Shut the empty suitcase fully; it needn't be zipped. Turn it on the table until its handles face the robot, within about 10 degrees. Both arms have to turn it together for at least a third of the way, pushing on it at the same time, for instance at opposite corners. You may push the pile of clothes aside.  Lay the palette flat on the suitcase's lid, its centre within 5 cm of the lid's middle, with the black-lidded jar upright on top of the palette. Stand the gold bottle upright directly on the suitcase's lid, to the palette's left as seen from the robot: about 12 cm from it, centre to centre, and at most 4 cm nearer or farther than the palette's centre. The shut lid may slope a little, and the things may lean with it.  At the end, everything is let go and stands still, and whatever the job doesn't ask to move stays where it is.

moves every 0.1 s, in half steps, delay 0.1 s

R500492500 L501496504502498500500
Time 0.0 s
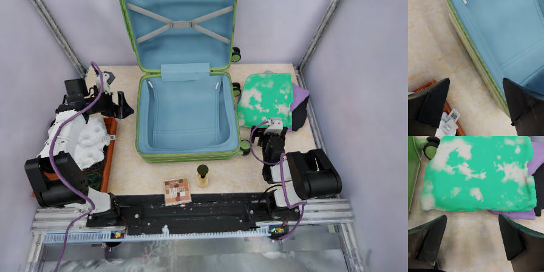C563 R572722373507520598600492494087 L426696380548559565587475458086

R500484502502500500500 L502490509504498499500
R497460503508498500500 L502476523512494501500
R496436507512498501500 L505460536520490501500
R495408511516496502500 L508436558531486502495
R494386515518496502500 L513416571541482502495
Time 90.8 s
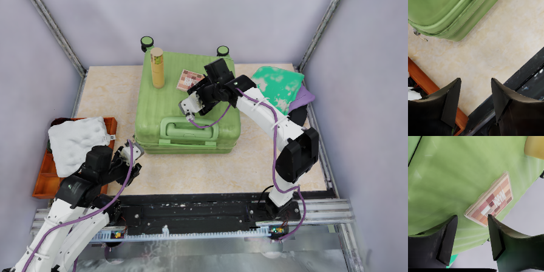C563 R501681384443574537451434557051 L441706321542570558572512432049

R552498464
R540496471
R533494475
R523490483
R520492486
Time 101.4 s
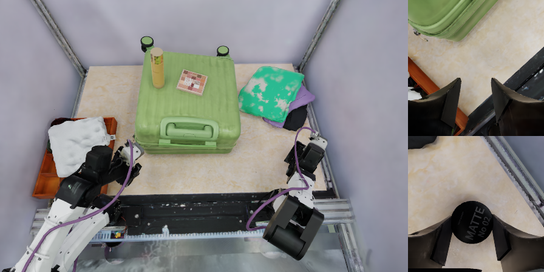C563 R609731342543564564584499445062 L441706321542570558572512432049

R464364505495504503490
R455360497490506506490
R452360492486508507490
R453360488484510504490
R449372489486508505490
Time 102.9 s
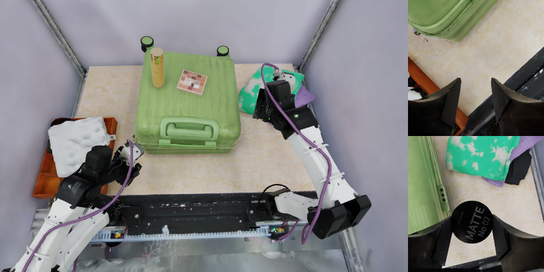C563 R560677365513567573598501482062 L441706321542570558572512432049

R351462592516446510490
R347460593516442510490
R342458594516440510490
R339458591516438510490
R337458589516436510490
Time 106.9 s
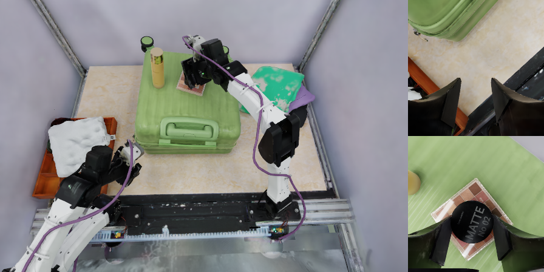C563 R492678403445558560578510562072 L441706321542570558572512432049

R503498503
R503502503
R504502501
R509498496
R513494491
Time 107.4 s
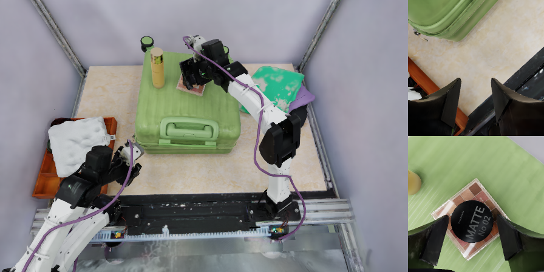C563 R492678403445557561578510562081 L441706321542570558572512432049

R524478479
R533466469
R547456454
R556452440
R576466428495500497500
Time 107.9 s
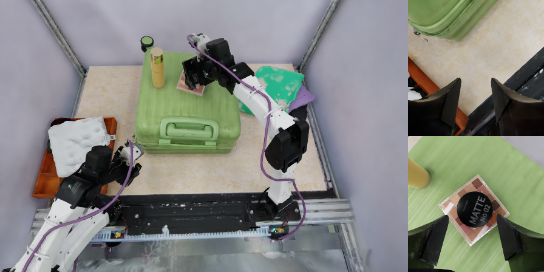C563 R496671398444554562578510562081 L441706321542570558572512432049

R590480422493500496500
R602500412489500493500
R604508407489498495500
R597514411489496495500
R589518415489494495500
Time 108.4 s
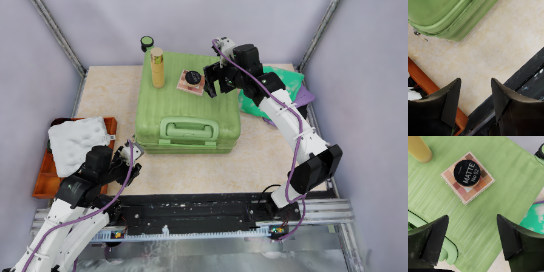C563 R515662383445553565580509560081 L441706321542570558572512432049

R569518431489494495500
R554524439489492495500
R534530455487492495500
R523534467485492494500
R511532482484494496500
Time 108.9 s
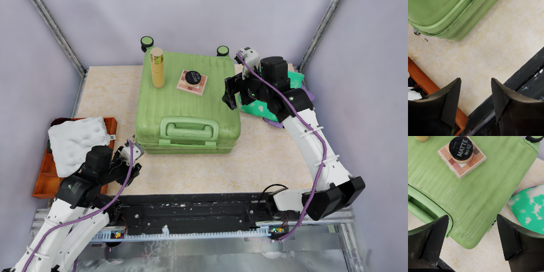C563 R528660371445552566580508560081 L441706321542570558572512432049

R503534488484494496500
R500532492486496497500
R500530494486496497500
R500528494488496497500
R499526496488496497500
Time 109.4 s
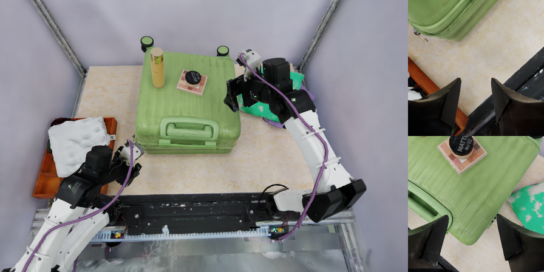C563 R529661370445553564579508561081 L441706321542570558572512432049

R499524496488496497500
R498522500490498498500
R498516501494500499500
R500508502
hold
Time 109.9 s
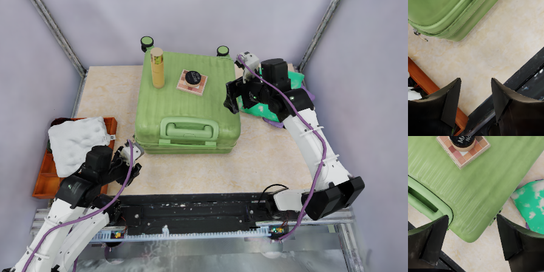C563 R529664369445557561578510562081 L441706321542570558572512432049

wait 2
R500496502
R500496502
R500494502
R500494502
R500494502
R500494502
R500494502
R500494502
R500494502
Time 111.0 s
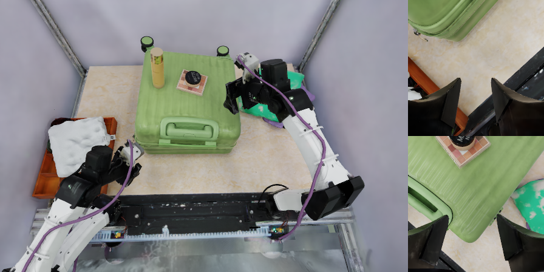C563 R529664369445557561578510562081 L441706321542570558572512432049

R501496502
hold
hold
hold
hold
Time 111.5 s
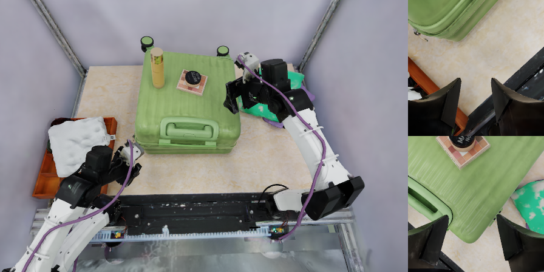C563 R529664369445557561578510562081 L441706321542570558572512432049

hold
hold
hold
hold
hold
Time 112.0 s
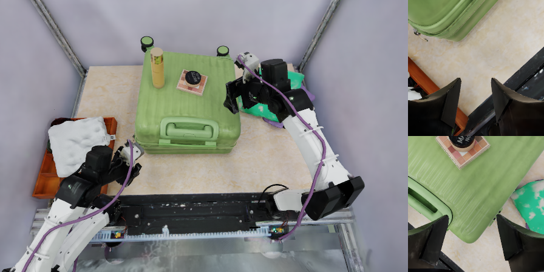C563 R529664369445557561578510562081 L441706321542570558572512432049

done
